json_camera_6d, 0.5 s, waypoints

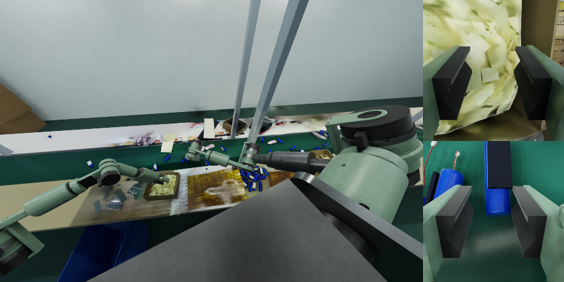R -154 143 994, -12 17 98, 98 20 9, 29. L -299 257 753, 40 47 79, 90 -38 -23, 32. Base. Head -24 45. Camera 811, 0 -70 -71
{"right": {"position": [-0.154, 0.143, 0.994], "rotation": [0.185, -0.963, 0.194, 0.975, 0.205, 0.085], "gripper": 0.029}, "left": {"position": [-0.299, 0.257, 0.753], "rotation": [-0.190, -0.797, 0.573, 0.897, -0.378, -0.228], "gripper": 0.032}, "base": [0.000, 0.000, 0.000], "head": [-0.417, 0.784]}

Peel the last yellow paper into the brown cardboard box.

{"right": {"position": [-0.154, 0.137, 0.973], "rotation": [0.184, -0.964, 0.193, 0.977, 0.201, 0.074], "gripper": 0.035}, "left": {"position": [-0.297, 0.246, 0.739], "rotation": [-0.191, -0.797, 0.573, 0.898, -0.377, -0.226], "gripper": 0.034}, "base": [0.000, 0.000, 0.000], "head": [-0.413, 0.784]}
